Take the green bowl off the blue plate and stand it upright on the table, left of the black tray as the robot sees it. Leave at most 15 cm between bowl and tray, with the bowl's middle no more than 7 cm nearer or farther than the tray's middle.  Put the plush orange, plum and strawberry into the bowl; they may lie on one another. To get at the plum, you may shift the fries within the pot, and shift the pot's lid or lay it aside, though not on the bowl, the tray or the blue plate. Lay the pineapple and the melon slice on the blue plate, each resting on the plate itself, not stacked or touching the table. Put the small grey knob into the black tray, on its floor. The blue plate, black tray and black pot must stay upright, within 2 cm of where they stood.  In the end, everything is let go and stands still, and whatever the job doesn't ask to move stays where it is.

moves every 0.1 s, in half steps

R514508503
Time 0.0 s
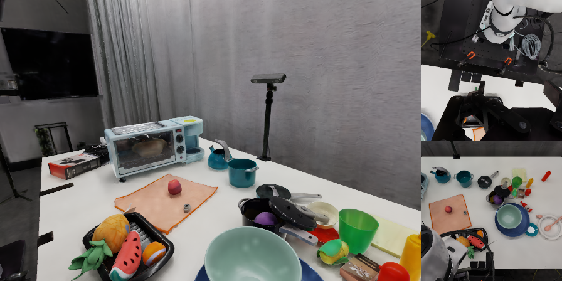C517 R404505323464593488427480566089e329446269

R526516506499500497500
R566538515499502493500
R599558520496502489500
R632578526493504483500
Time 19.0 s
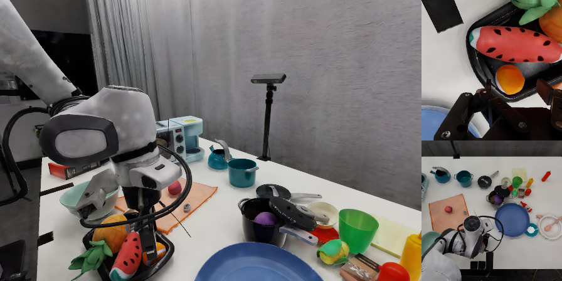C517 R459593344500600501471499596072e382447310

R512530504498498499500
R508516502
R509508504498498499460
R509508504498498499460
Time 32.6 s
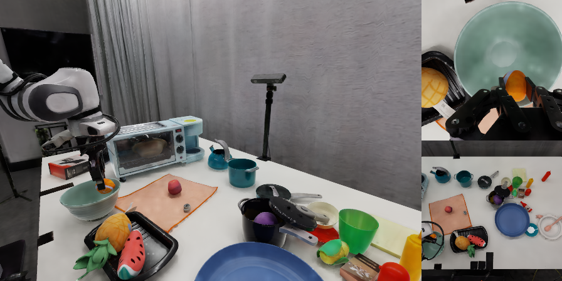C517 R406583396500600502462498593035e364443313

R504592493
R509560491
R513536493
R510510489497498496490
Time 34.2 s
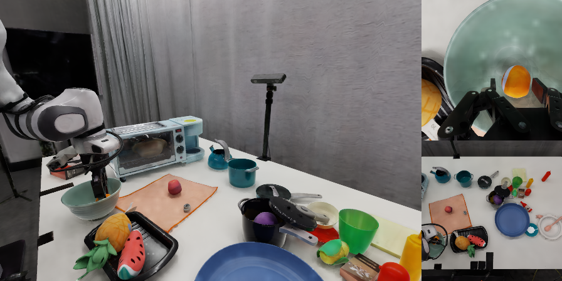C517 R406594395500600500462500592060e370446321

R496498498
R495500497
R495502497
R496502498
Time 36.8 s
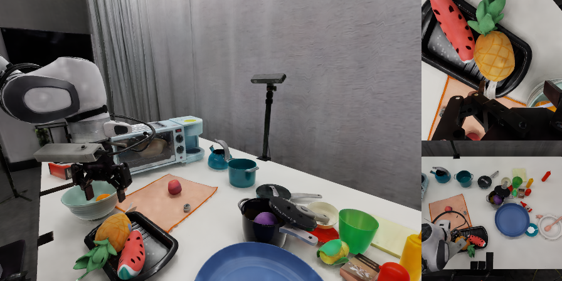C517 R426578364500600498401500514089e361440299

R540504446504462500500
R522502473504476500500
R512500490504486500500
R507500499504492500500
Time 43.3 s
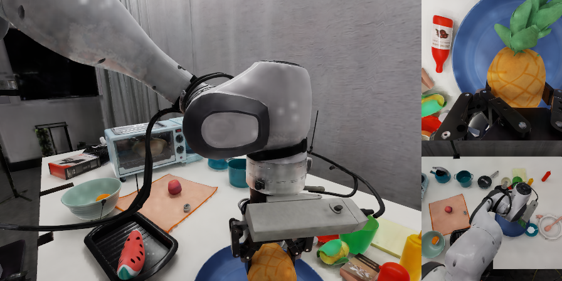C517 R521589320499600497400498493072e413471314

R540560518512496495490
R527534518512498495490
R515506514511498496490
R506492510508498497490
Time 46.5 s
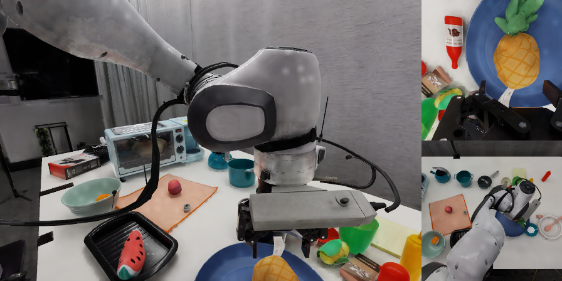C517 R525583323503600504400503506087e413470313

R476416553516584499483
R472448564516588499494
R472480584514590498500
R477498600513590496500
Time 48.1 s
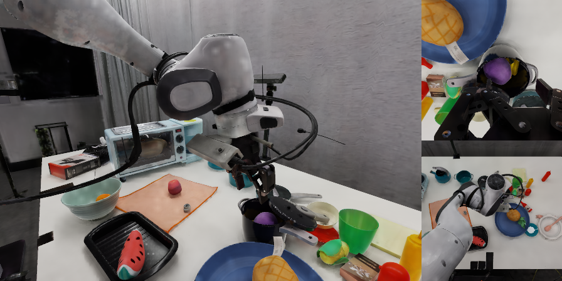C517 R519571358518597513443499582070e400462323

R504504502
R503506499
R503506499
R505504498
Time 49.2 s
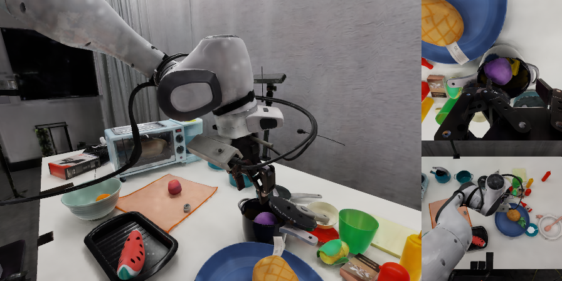C517 R519572358518597513444500583070e400463324

hold
hold
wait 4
R514512503503500499500
R530526508505498498500
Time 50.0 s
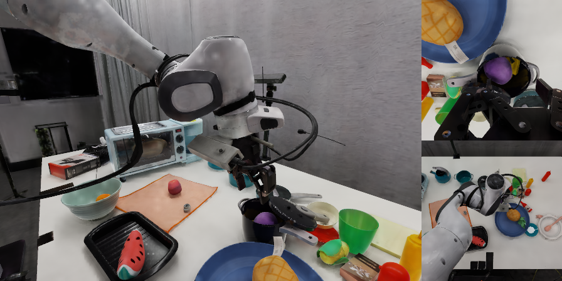C517 R520572358519597513444500583070e401464324

R541554507
R547576508
R541578507
R531568509
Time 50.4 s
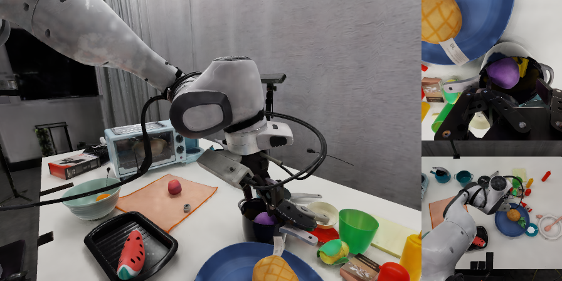C517 R524581358519597514445499583070e406470326

R523552512
R520538514
R516532512
R516532512
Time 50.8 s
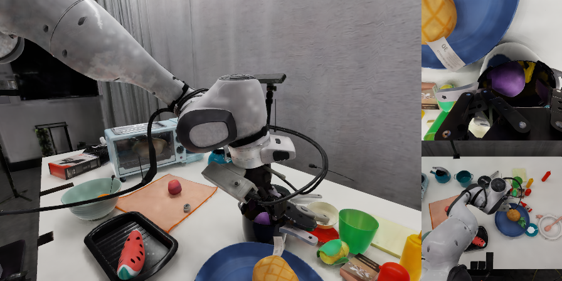C517 R526588359519597513444499583070e410475328

R515534510
R515536510
R513536509
R511536510
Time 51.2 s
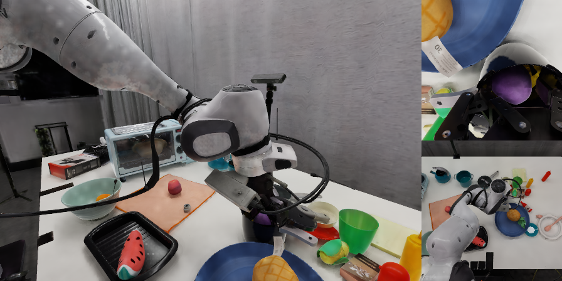C517 R528593360519597513444499583070e412478329

R500524504500498500500
R487520496496498503500
R487518489
R490518488
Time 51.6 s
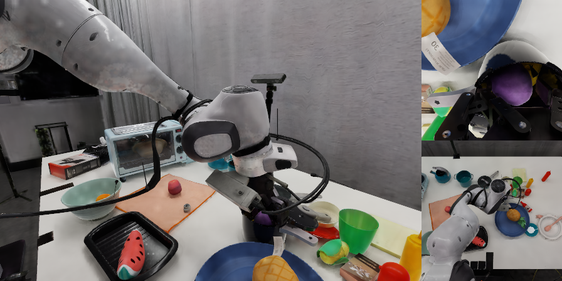C517 R528593361519597514444499583070e412479329

R492518485496498503490
R493518483496498503490
R493518483496498503460
R492518485496498503460
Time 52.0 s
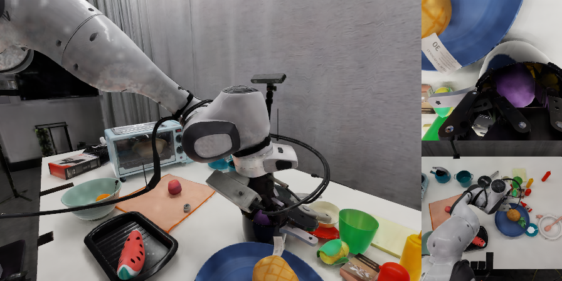C517 R528593360519597514444500583057e412479329

R492518485496498503460
R491518487496498503460
R491518487496498503460
R491516487496498503460
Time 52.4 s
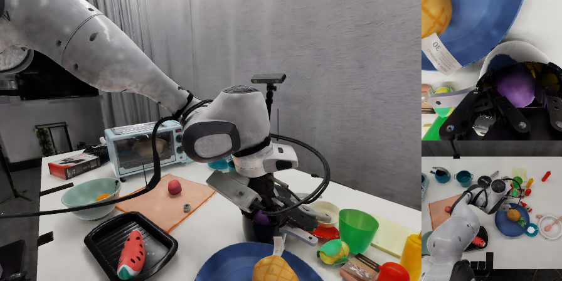C517 R528593360519597514444500583056e412478329

R491516487
R491518487
R491516487
R491516487
R482496482496498504490
R473474478492500507490
R468464479492500507490
R463452484493500505490
R457442492
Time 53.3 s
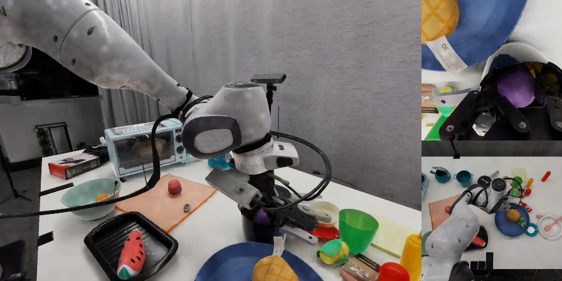C517 R528591359518598512444501583056e411477328

R449438499
R444434501
R442434500
R439426501
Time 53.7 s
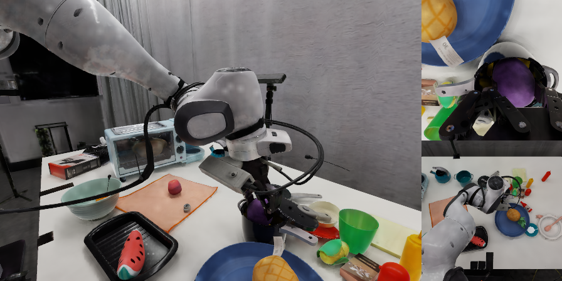C517 R524584360518598511444501583056e407472328

R437418500
R448424505501502503490
R462434510504500500490
R470456503
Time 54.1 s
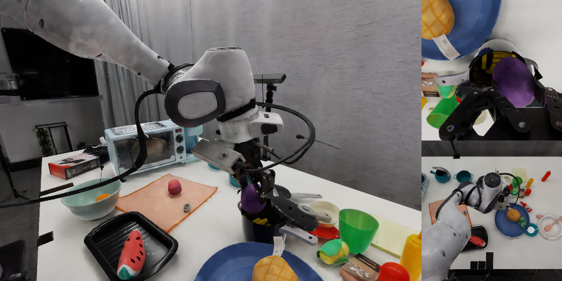C517 R521575363519597513444500583056e403466327

R472474497
R474486494
R476488495
R477488497
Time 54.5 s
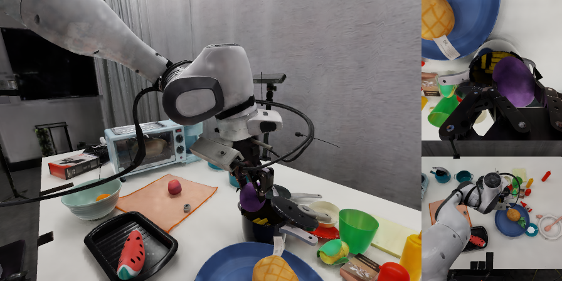C517 R520574362519597513444500583056e402465326

R479486498
R481486497
R485488499
R490492497
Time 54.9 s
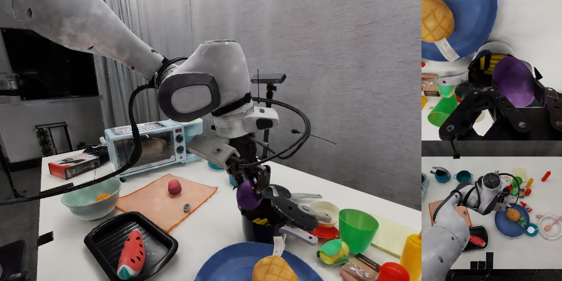C517 R518572362519597513443500582056e400464325

R494498499
hold
hold
R504504502
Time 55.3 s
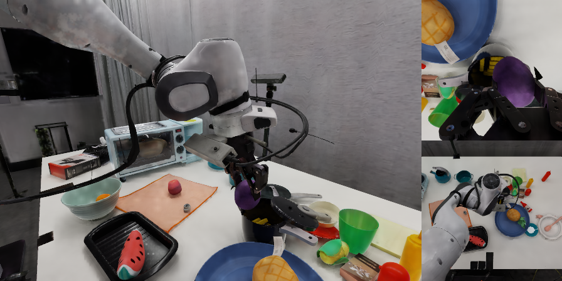C517 R517572362518597513444500583056e399463325

R505502503
R505502503
R505502503
R505502503
R506502501
R506502501
R506502501
R506502501
R506500501
R506500501
R506502501
R504502500
hold
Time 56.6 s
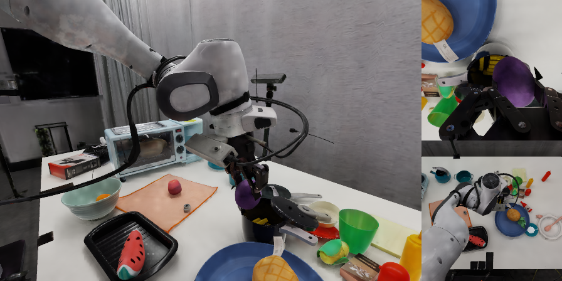C517 R517572362518597513444500583055e400463325

hold
hold
hold
hold
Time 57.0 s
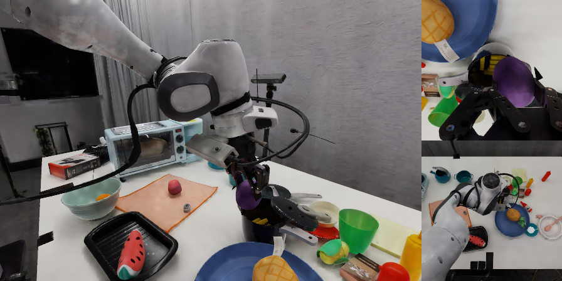C517 R518572362518597513444500583055e400463325

R487488496496498503490
R472478493494496504490
R443464503495488502490
R416452516496480498490
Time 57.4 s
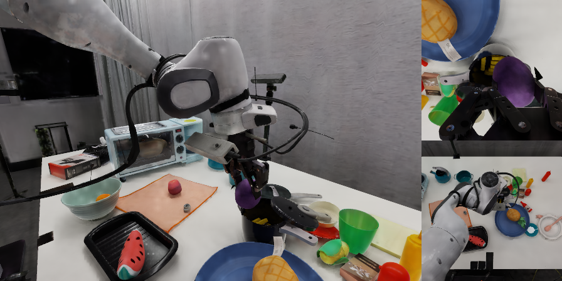C517 R516571362518598510441502581055e398462324

R367452530498478499490
R326458536499478502490
R299468536499478502490
R285478532501478503490
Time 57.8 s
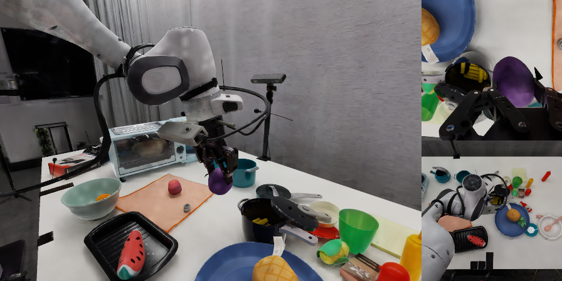C517 R497565370516598510432504574055e387453321

R278486528501474503490
R276492527503470504490
R276494524501468507490
R275494522500466509490
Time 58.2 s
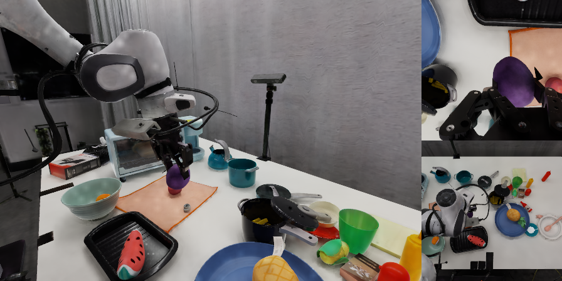C517 R469565376512599509422504563055e374445312

R278492519498464508490
R279492517496464509490
R282492516496466509490
R284494517496468507490
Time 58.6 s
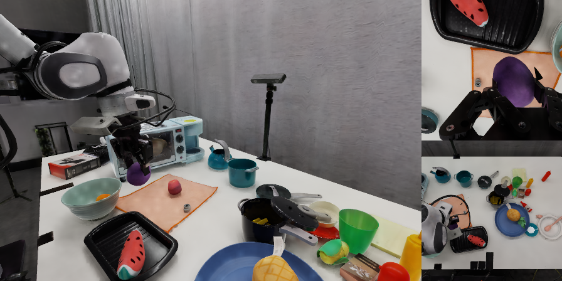C517 R440564383507599508412503548055e365441302

R293502522500470504490
R299512527504472502490
R305540528504478504490
R310564531505482507490
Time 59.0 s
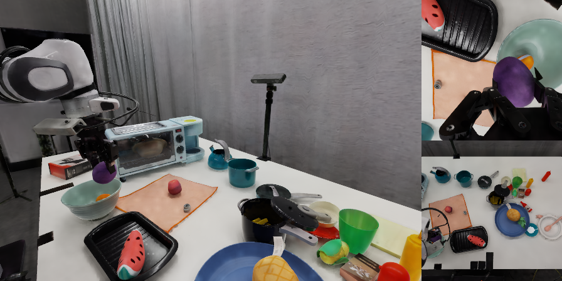C517 R412567389505600508406502535055e359440297

R343596520504490506490
R373616513504496506490
R423612502503498504490
R458602495503496504490
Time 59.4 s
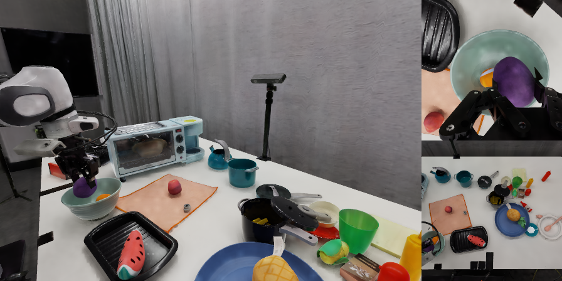C517 R395581392504600509405501531055e359441304

R482578496
R490558497
R490530493499498502490
R490510488
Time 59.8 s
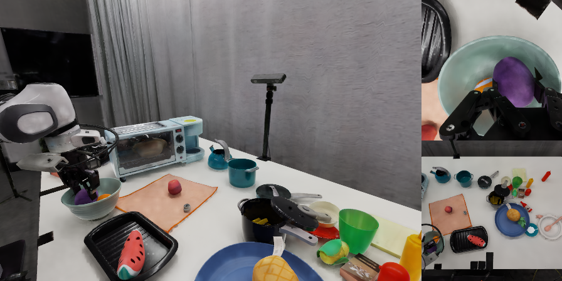C517 R394589392503600508405500531055e361442312

R491500491
R490498493
R490498493499498502514
R490498493499498502511
